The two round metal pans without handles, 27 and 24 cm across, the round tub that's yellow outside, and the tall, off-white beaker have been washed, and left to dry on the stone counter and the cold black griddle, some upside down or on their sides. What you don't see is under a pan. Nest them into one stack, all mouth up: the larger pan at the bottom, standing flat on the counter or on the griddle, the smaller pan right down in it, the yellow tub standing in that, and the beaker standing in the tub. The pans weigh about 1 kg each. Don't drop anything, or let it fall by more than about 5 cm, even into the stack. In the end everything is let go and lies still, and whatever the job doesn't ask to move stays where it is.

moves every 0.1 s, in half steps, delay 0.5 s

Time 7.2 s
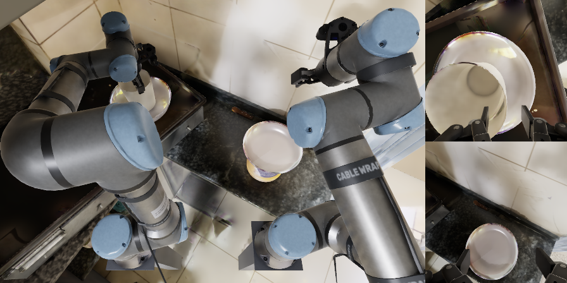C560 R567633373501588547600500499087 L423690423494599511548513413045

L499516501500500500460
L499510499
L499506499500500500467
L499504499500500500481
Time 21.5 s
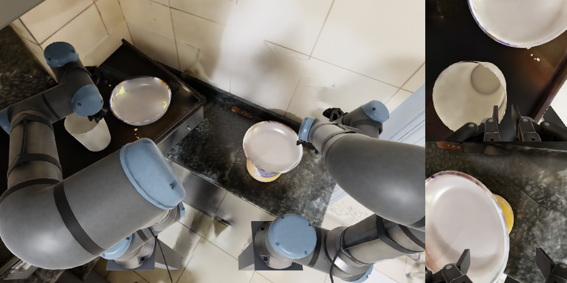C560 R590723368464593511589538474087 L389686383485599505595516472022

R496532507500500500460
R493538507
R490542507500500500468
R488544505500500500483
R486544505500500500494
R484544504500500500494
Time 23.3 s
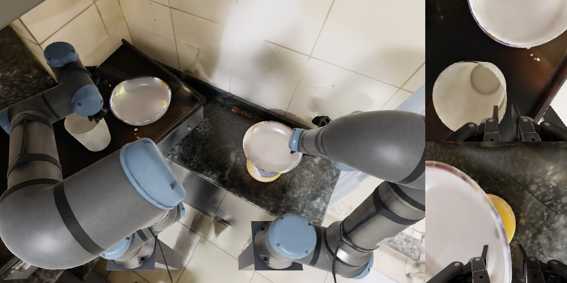C560 R585739370464593511589538474027 L389686383485599505595516472022

R500498500500500500495
hold
hold
hold
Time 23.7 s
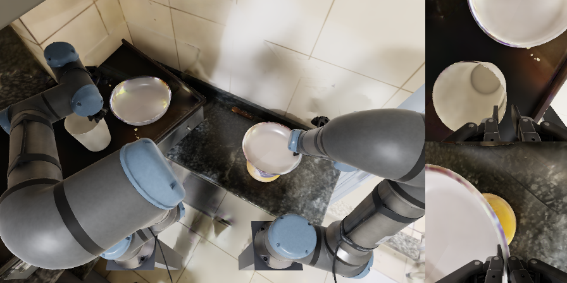C560 R585739370464593511589538474004 L389686383485599505595516472022

hold
R501488501
R501476501
R501466501
R500458503
R500456503
R501454501
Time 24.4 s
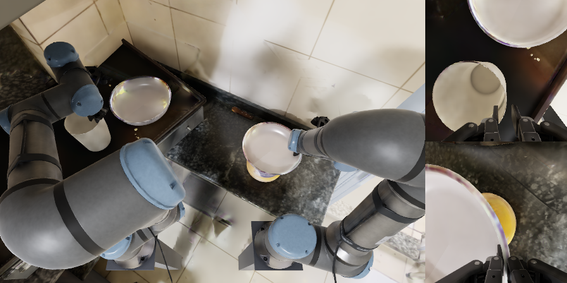C560 R585739370464593510589537474004 L389686383485599505595516472022

R501452501
R501452501
R501452501
R501452501
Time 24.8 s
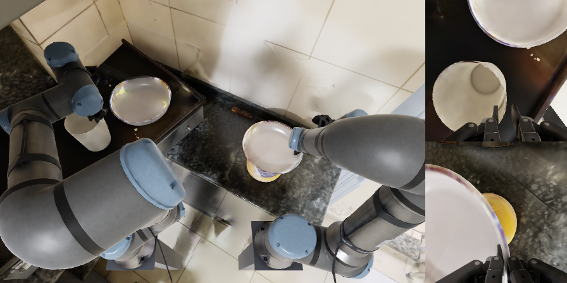C560 R585735370464593510589538474004 L389686383485599505595516472022

R501452501
R501452501
R501452501
R501452501
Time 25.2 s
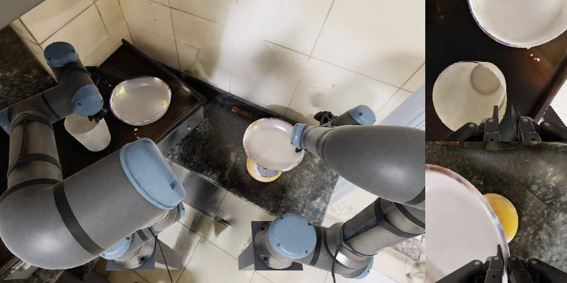C560 R585729370464593510589538474004 L389686383485599505595516472022

R500462503
R500474503
R500484503
R501492501
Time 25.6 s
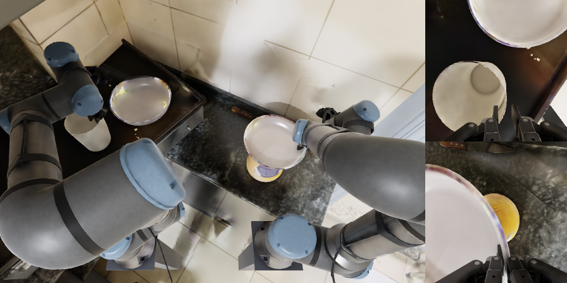C560 R585724370464593510589538474004 L389686383485599505595516472022

R501496501
hold
hold
hold
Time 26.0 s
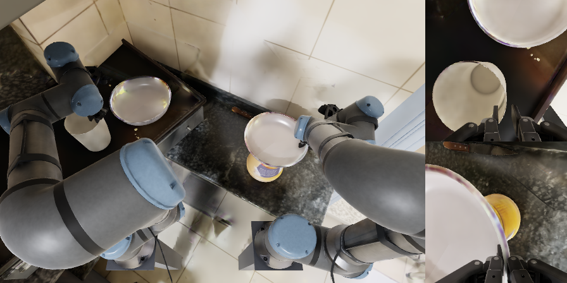C560 R585719370464593510589537474004 L389686383485599505595516472022

hold
R495498513
R480492546499498499495
R454482597497494497495
R415470658496490496495
R367460715495486494495
R380466683496488496495
R330462711496486493495
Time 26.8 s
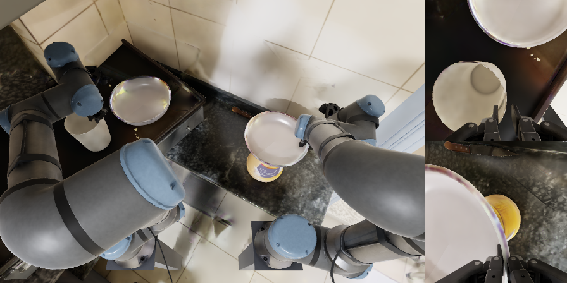C560 R585718371464593511589537474004 L389686383485599505595516472022

R364474654497490494495
R301468685497486494495
R341476640499490496495
R266470669499486496495
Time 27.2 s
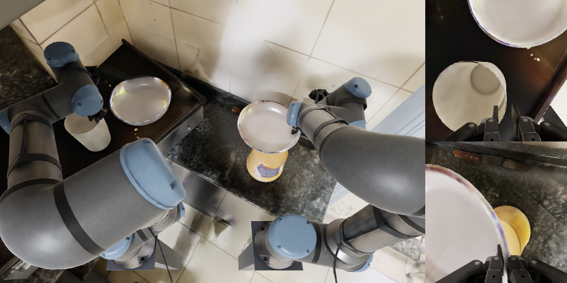C560 R575715391465593508591536478004 L389686383485599505595516472022

R312478626499490496495
R232474643499488496495
R285482604499490496495
R209478610499488496495
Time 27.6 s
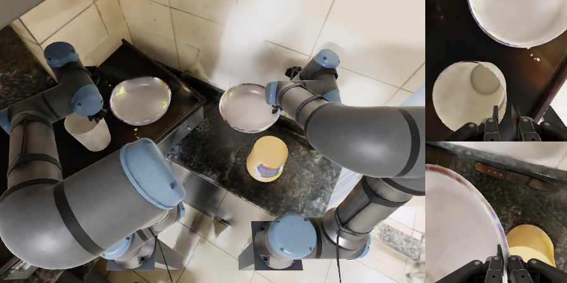C560 R556711412467594505593533482004 L389686383485599505595516472022

R271484577500490497495
R200482574500488497495
R268488550500490497495
R207488538501490499495
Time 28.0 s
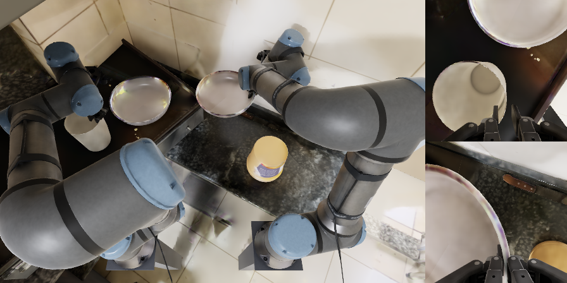C560 R530707429469595503594532486004 L389686383485599505595516472022

R276492523501492499495
R232492509501490499495
R298494500501494499495
R273494488501492499495
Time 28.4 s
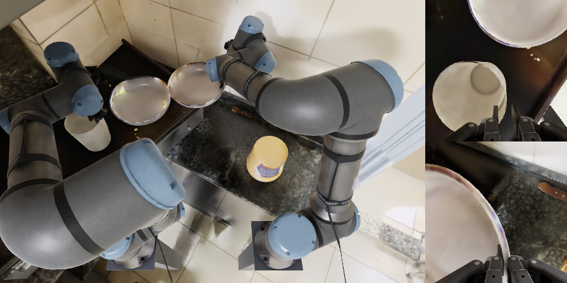C560 R499705440470595502595530491004 L389686383485599505595516472022

R280496478500492500495
R311498476500494500495
R362498478
R416500486
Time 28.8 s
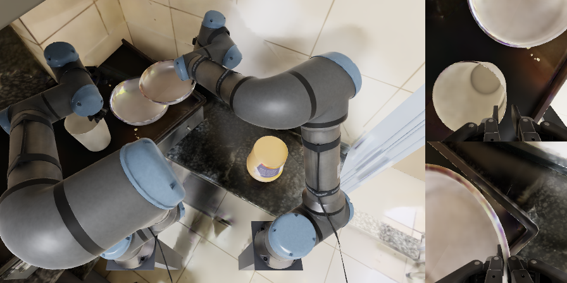C560 R469704443470595501595530495004 L389686383485599505595516472022

R454502491
R477502496
R489502497
R496502498
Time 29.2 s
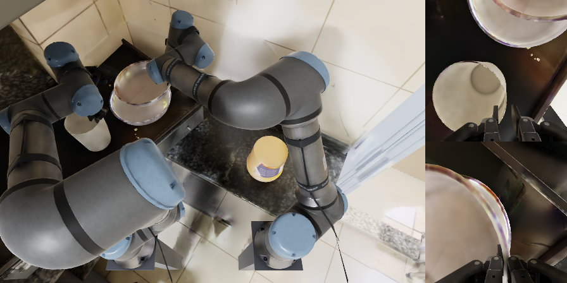C560 R445703440470595501595530498004 L389686383485599505595516472022

hold
hold
hold
hold
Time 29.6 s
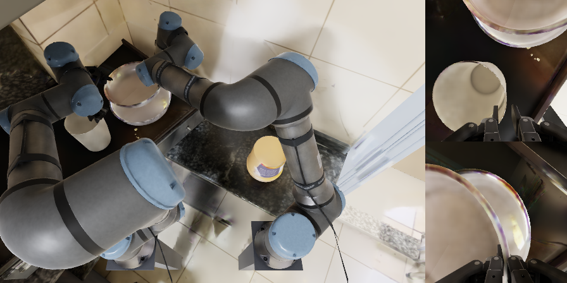C560 R440703440470595501595530498004 L389686383485599505595516472022

hold
R497554506
R495652510
R495702510
R498678507
R501628504
R503572500
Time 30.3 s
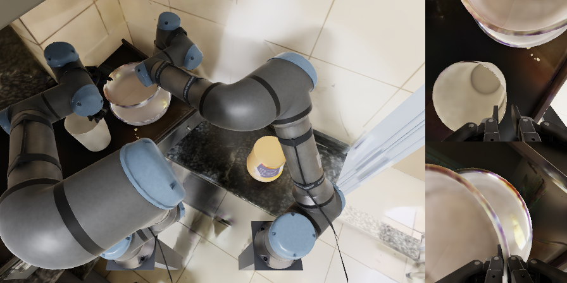C560 R439703439470595501595530498004 L389686383485599505595516472022

R503536500
R503518500
R503508500
R500500500
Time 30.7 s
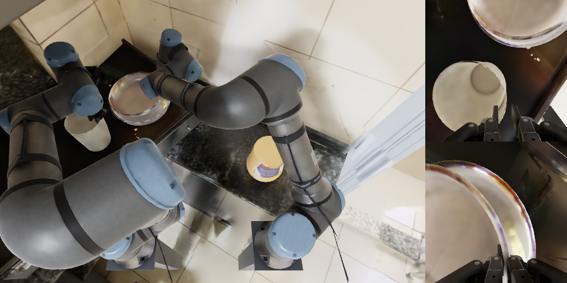C560 R438724441470595501595530498004 L389686383485599505595516472022

R500496500
R499494499
R499494499
R499494499
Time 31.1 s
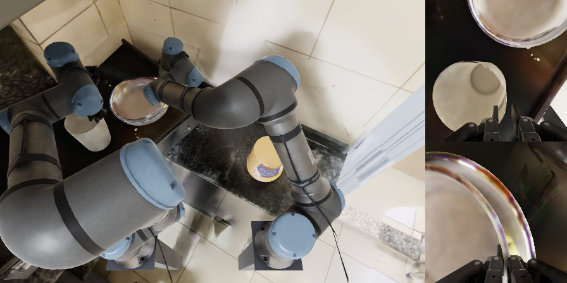C560 R439729441470595501595530498004 L389686383485599505595516472022

R500494500
R499494501
R499494501
R499496501
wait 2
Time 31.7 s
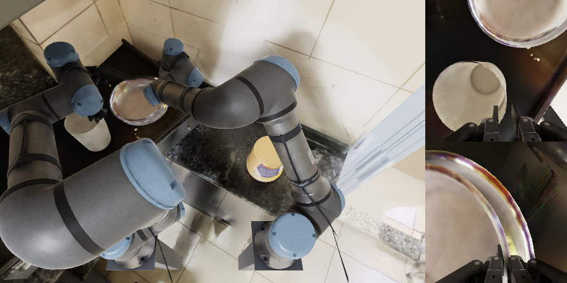C560 R439729440470596500596530498004 L389686383485599505595516472022

R499500501501500501514
R500500500500500500510
R500502500500500500510
R501504499500500500510
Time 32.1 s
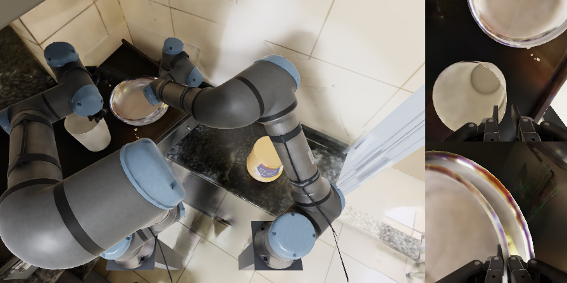C560 R439728440470596500596530498004 L389686383485599505595516472022

R503506497
R503506497
R503506497
R503506497
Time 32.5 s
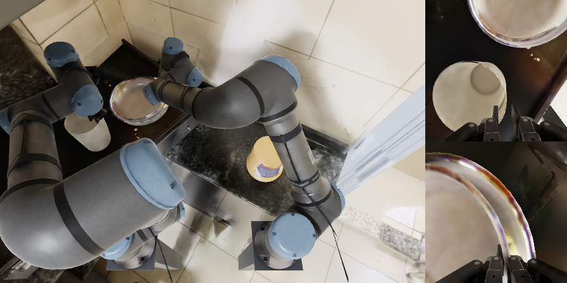C560 R438728441470595501595530498014 L389686383485599505595516472022

R501504499
hold
hold
hold
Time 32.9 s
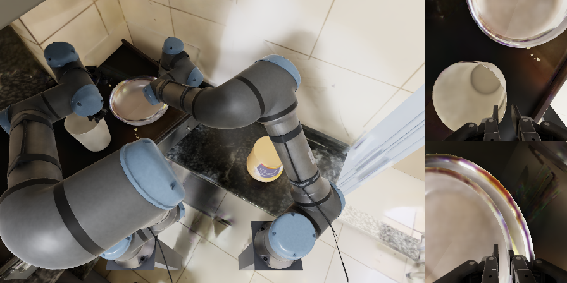C560 R439728441470595501595530498014 L389686383485599505595516472022

R503492500
R506480500
R508470500
R510460502
R511454503
R513452502
R513452502
R513452502
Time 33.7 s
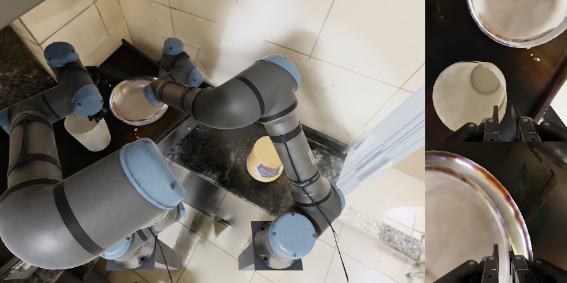C560 R439728440470595500595530498014 L389686383485599505595516472022

R513452502
R513450502
R511450503
R511450503
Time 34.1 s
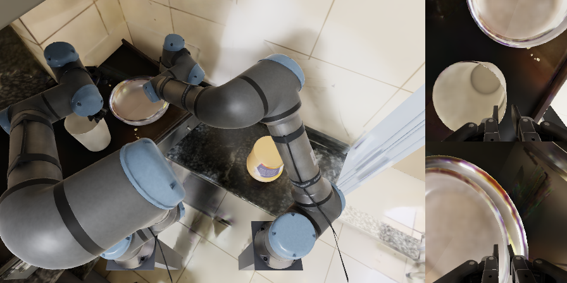C560 R441723440470596500595530498014 L389686383485599505595516472022

R508460503
R506470503
R503480503
R501486501
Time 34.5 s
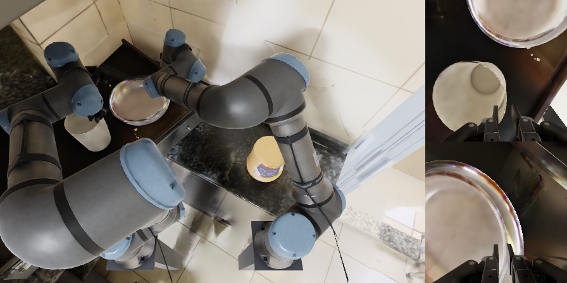C560 R442718440470596500595530498014 L389686383485599505595516472022

R501492501
R499496501
R500500500
hold
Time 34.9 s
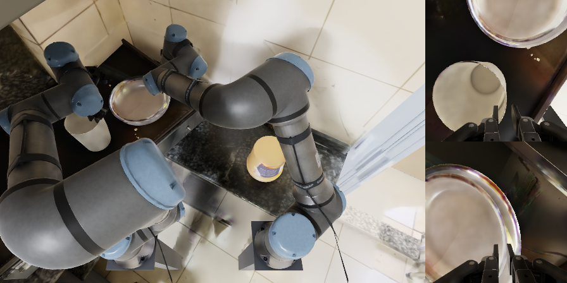C560 R443714440470596500595530498014 L389686383485599505595516472022

hold
hold
hold
hold
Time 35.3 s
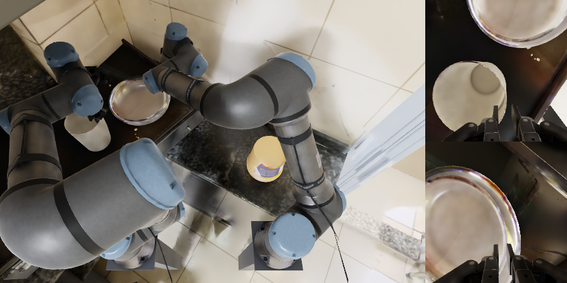C560 R443713440470595501595530498014 L389686383485599505595516472022

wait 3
R518496505500504500500
R574484515500514500500
R659466527500530503500
R757444529503550506500
R728450522503544506500
R796442506503558506500
R725456498503546506500
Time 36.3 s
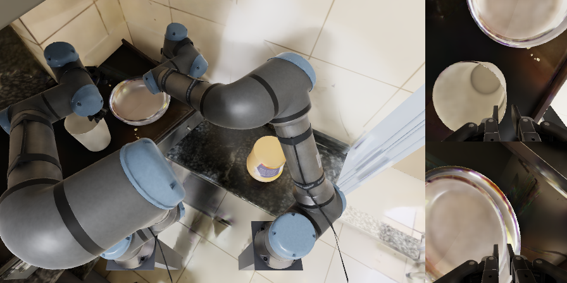C560 R445714440470595501595530497014 L389686383485599505595516472022

R792450474503560506500
R726462473503546506500
R794458440504562507500
R725468446503548506500
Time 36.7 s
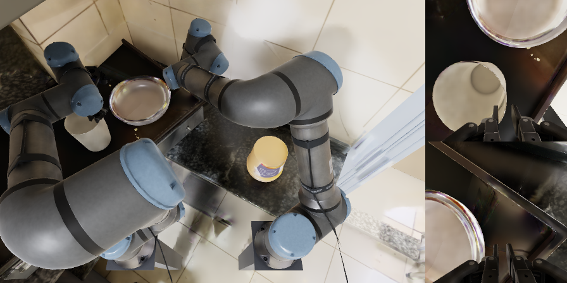C560 R471708444469595507593532481014 L389686383485599505595516472022

R781468408504562507500
R712476423503548506500
R752478386504558507500
R687484408504544504500
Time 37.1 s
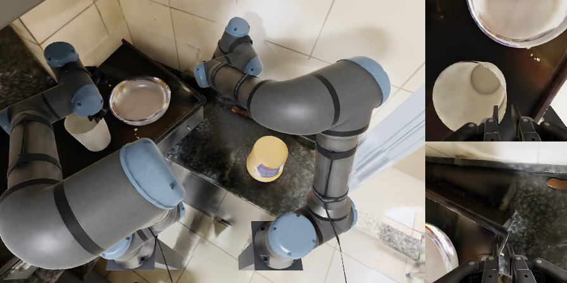C560 R502703441469594514586534461014 L389686383485599505595516472022

R714488375505554506500
R712494355505556506500
R668496379504546504500
R651500378504544504500
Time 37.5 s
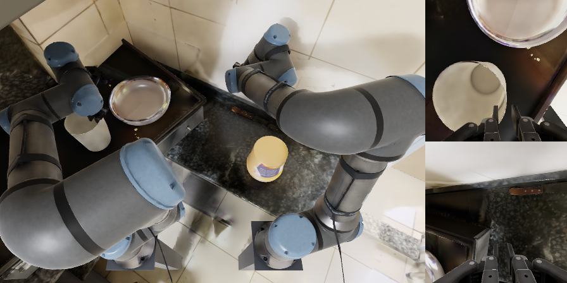C560 R532700432471593522574537443014 L389686383485599505595516472022

R612502403504534504500
R577502431503524503500
R547500456501516501500
R525498477501508501500
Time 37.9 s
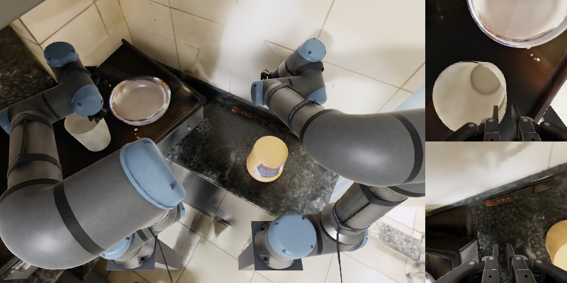C560 R558699417475592530559539429014 L389686383485599505595516472022

R512498489
R507498496
R504498499
hold
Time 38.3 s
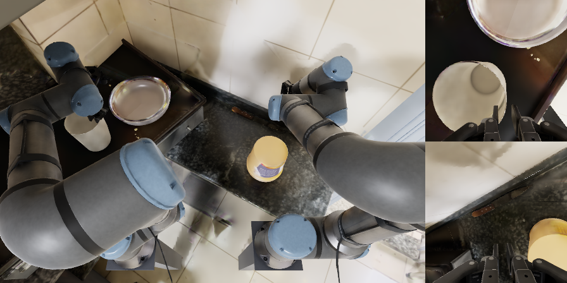C560 R570699406477591534549541423014 L389686383485599505595516472022

hold
R507518493496506504500
R529570476487522515500
R557640441472544532500
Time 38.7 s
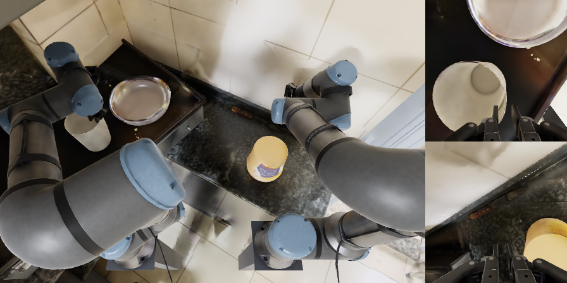C560 R572699405478591535547541422014 L389686383485599505595516472022

R581710397456570549500
R571684406462562544500
R574710368451578556500
R565716338448588565500
R550672363457574554500
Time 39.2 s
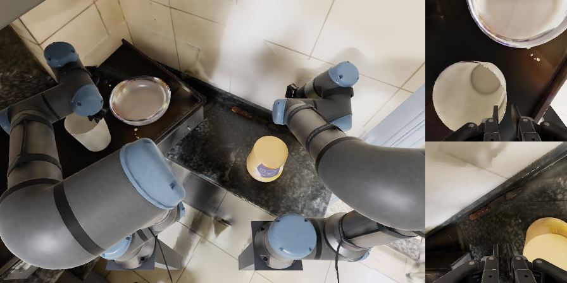C560 R574703403476591534542541419014 L389686383485599505595516472022

R537668346456580558500
R522642351458576555500
R512614372464564547500
R505580405475546534500
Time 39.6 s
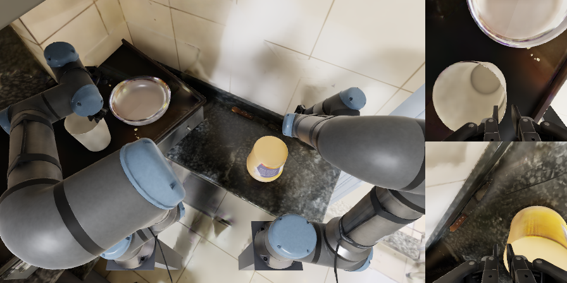C560 R582725392467591526512532406014 L389686383485599505595516472022

R501548442484528521500
R498526469491516511500
R499514484496508504500
R499508493
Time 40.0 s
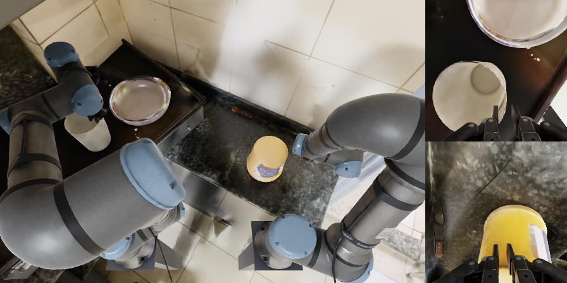C560 R588747372452585523471510405014 L389686383485599505595516472022

R499504496
hold
hold
hold
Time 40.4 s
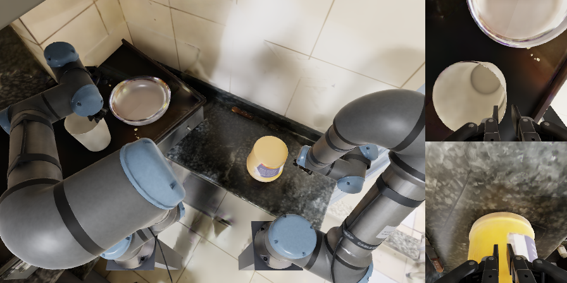C560 R588753365448582524459501409014 L389686383485599505595516472022

hold
L515508513501506499500
L555532550502526490500
L621568603504554480500
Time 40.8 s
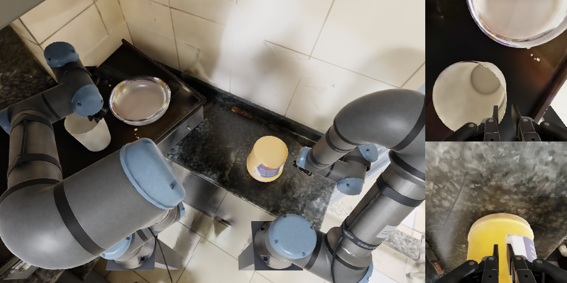C560 R588753365448582524458500409014 L389686383485599505595516472022

L708612653505588468500
L688598634504578472500
L766630648506604462500
L711600606504580472500
L798638605506604462500
L738608573505580470500
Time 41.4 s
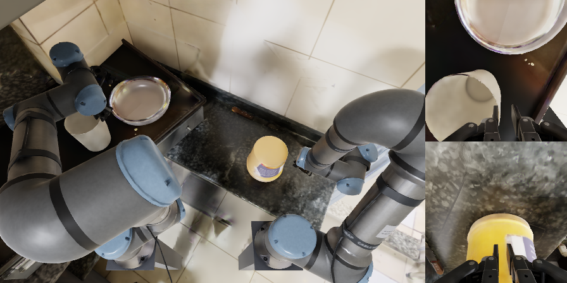C560 R588754364448582523459500409014 L397691391491599507591511460022

L681582550504560477500
L759616535505582468500
L706590521504564475500
L811638497506594462500
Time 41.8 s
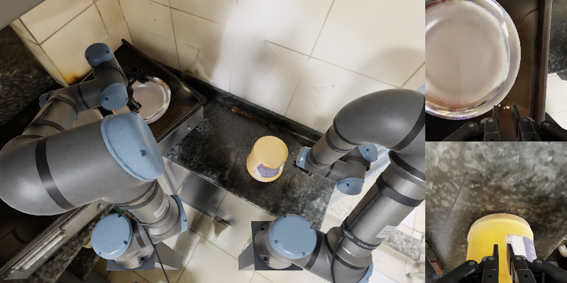C560 R588753365448582524459500409014 L425705407508599509570501428022

L752610489504576469500
L692584486505558476500
L751612449505574468500
L694588456504556475500
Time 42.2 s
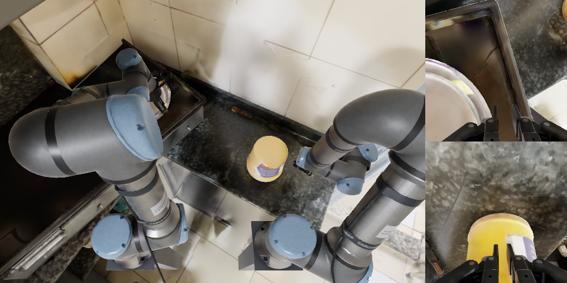C560 R588753365448582524459500409014 L453718414523597506543495410022

L765622412504578463500
L708596424504560472500
L737612388504572466500
L676584410502554473500
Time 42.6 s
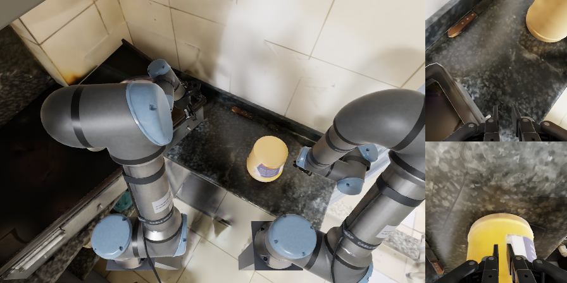C560 R588753365448582524459500409014 L482731413535594499514493401022

L676588393502554473500
L643572405501544477500
L604554427501532483500
L567534451500522489500
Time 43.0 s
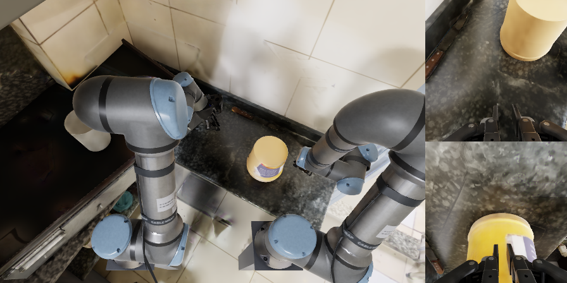C560 R588753365448582524459500409014 L510744404545588488485495401022

L536520474502512493500
L519510488502506496500
L509504495
L504502499
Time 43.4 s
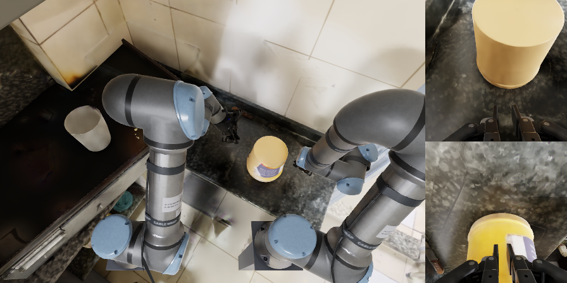C560 R588753365448582524459500409014 L530754392551583479464498407022

hold
hold
hold
hold
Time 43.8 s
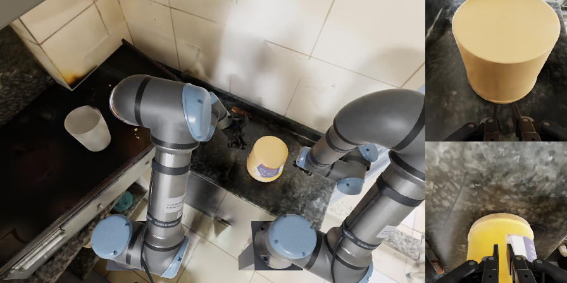C560 R588753365448582524459500409014 L534756389552582477459500409022

hold
R500500500500500500485 L507506496499500501540
R500500500500500500485 L516514491499500501540
R500500500500500500485 L519516491499500501540
L526520490500500500540
L529522487500500500540
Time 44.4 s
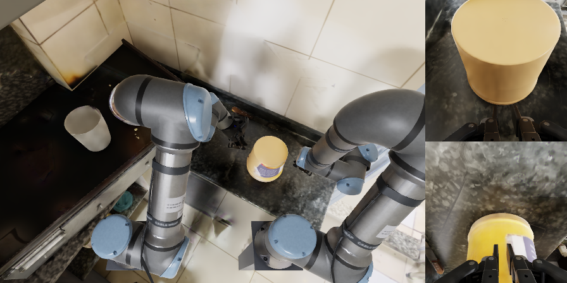C560 R588753365448582524459500409014 L535756389553582477459501409022

L526520490500500500540
L527520488500500500529
L527520488500500500526
L526516490500500500521
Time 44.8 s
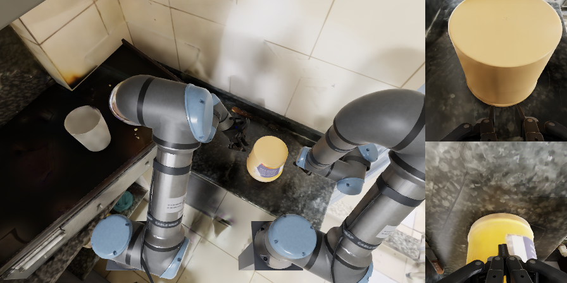C560 R588753365448582524459500409000 L536758388552582476459500409044

R499508501 L524514491500500500510
R494516503 L523510492
R493522504501498501500 L520506492
R493520504 L516504496
